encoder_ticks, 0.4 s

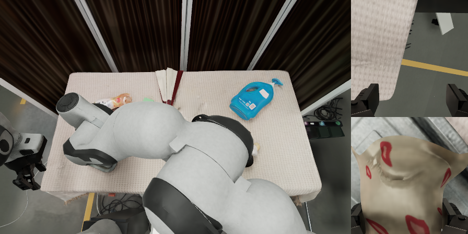R joints 38 44 19 -96 -16 135 80, 384 301 41, -5 0 -100, -88 -48 4, 63. L joints 20 -9 20 -155 20 124 54, 207 480 135, -41 -5 -91, -87 -27 41, 66. Camera 161 -16 842, 39 1 -92, 4 -100 0
2483,2554,2264,960,1865,3589,2960,63,2281,1945,2275,285,2272,3454,2663,66

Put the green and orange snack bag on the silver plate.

2495,2560,2249,964,1838,3612,2969,45,2281,1941,2276,279,2272,3453,2663,66
